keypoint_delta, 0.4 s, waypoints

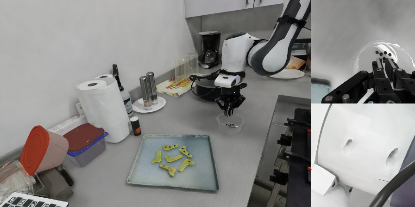R 284 418 631, 1 100 4, 100 -1 -2, 13. Camera 488, -6 45 89, 99 13 0

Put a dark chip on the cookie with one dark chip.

R500523489499497527488496544
